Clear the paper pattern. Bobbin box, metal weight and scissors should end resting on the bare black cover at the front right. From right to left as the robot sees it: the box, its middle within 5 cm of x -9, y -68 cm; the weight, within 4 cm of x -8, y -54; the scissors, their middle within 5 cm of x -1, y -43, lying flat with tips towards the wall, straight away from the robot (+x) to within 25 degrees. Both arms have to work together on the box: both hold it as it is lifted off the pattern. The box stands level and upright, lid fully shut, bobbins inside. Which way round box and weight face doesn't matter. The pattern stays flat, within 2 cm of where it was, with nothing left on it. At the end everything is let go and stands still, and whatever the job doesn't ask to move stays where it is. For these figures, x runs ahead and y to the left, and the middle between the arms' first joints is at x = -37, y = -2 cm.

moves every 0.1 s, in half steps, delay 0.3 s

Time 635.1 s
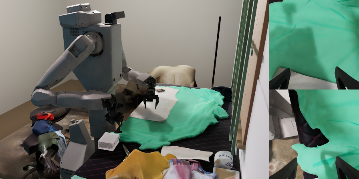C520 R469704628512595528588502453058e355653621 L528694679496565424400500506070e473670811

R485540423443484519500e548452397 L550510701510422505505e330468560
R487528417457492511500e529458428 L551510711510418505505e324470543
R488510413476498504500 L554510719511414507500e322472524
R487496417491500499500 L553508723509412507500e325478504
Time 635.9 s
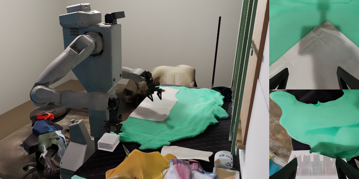C520 R462712607496599491594500466058e359638596 L547694725543569442419501441075e436666819

R473502401494500502500 L513516646498442507500e418506438
R475500401494500502500 L503514620498452505500
R474500405 L500514611497456503500
R473502403 L499514615499458503500
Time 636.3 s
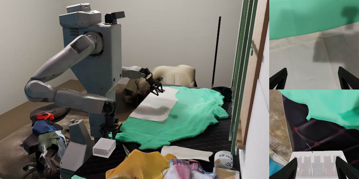C520 R458713591496599490594501466058e355631594 L554695758560573467451501413079e421666812

R475502401e490502512 L499518620499458503500e469504456
R475500403e491512516 L498518618499458503500e479506461
R478500410 L497518616498458501500
R480500416 L501514619498458501500
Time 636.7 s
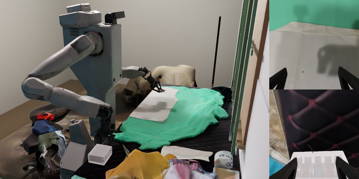C520 R453713575495599490594501467058e353629594 L556697780567573486480500402079e412669800

R485496424e503514509 L500516613496458501500
R487494430e503522514 L506512611497458499500e524520466
R495494457 L505510609497460499500e529516479
R501492474 L505510607497464499500
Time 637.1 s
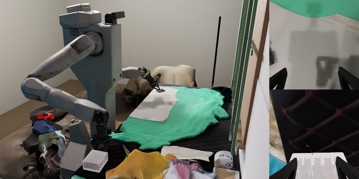C520 R449713560495599490594502467058e352630596 L555700805567574507510501400079e411671792

R506476494503500497500e502520516 L505506585500470500500
R508462505511500494500e499528526 L506506547497480499500e519506506
R522446513525502487500 L505504509497494499500e501492532
R530438517537500484500 L501498508
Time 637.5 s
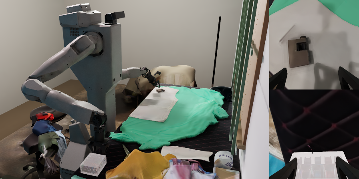C520 R448713556494599491594502466058e352633598 L555702829563573527537502407079e416674787

R556450503529496487500 L495496517
R583466493519492489500 L499496509e490486538
R607484497514488491500 L500496506e490482548
R621486492510488492500e588476415 L500498506
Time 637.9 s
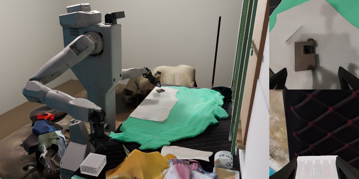C520 R453703561503599514594502466058e355637599 L556703828563573526539500408079e417674789

R627488488508490493500e599472411 L499498504
R632486484508488493500e609478420 Le491482539
R616482479506492494500e597488439 Le490478555
R602484482504494494500e587492451
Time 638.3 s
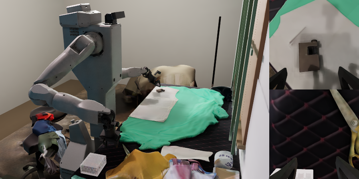C520 R470705565504597526597503474058e367638590 L556702830562573527539501408079e416672795

R576486485502494495500e564492464 L496498508
R551482482e540492475 Le495490521
R530478476 L500502494e496490523
R511484479 L501502496
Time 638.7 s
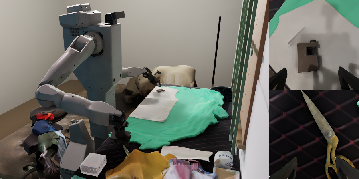C520 R483705566504595531597503478058e378636583 L556702830563573527539501408079e415670799

R503494484
R500496489
R501494491
R503494490
